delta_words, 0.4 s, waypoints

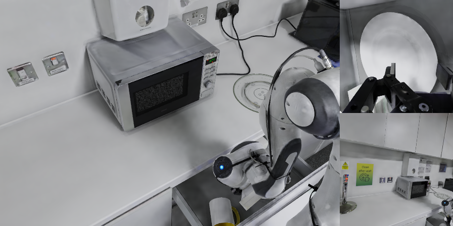R 338 1022 560, 51 81 28, -71 58 -40, 65. Camera 869, 0 73 68, 100 0 0

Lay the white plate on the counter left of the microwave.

R down 22 away 8 tipaway 3 tipright 4 close 1
